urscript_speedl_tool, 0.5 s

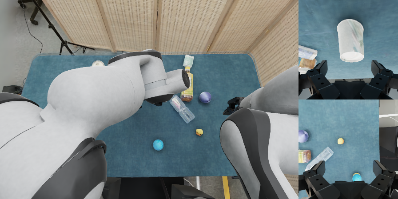R 264 529 112, -1 100 -1, -10 -1 -100, 85. L -97 729 301, -70 71 8, -11 0 -99, 78. Camera 843, 1 93 37, 100 -1 0

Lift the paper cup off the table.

speedl(in_tool([0.000, 0.000, 0.000, 0.00, 0.00, 0.00]), a=5) # right
rq_move(0) # right
speedl(in_tool([-0.006, 0.010, 0.061, 0.00, 0.00, 0.00]), a=5) # left
rq_move(20) # left
